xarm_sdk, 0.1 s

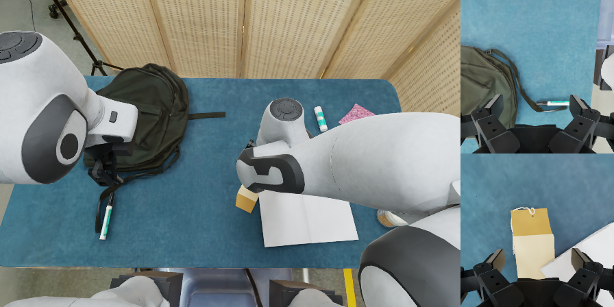R 431 -99 57, -1 0 -100, -43 -90 1, 85. L 324 259 292, -4 -2 -100, -100 -4 4, 85. Camera 132 7 835, 39 1 -92, 7 -100 2
right.set_servo_cartesian([431.4, -99.3, 57.1, 179.7, 0.2, -25.5])
right.set_gripper_position(849)
left.set_servo_cartesian([323.7, 259.3, 291.8, 177.7, -1.0, -87.7])
left.set_gripper_position(849)

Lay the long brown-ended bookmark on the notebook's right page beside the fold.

right.set_servo_cartesian([433.5, -97.3, 51.3, 179.7, 0.1, -25.0])
